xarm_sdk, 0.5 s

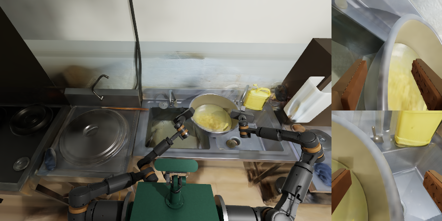R 685 -494 437, 76 -33 -56, -35 -93 8, 55. L 677 -104 431, 80 -29 -52, 16 -74 66, 36. Camera -107 23 1381, 64 3 -77, 4 -100 -1
right.set_servo_cartesian([685.3, -493.9, 436.8, 172.2, -55.9, -14.0])
right.set_gripper_position(645)
left.set_servo_cartesian([676.6, -103.5, 431.2, 128.4, -32.8, 46.5])
left.set_gripper_position(423)

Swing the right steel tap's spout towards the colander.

right.set_servo_cartesian([695.2, -491.6, 452.2, 173.6, -64.1, -14.2])
right.set_gripper_position(632)
left.set_servo_cartesian([672.9, -98.9, 440.3, 129.0, -32.4, 46.4])
left.set_gripper_position(424)
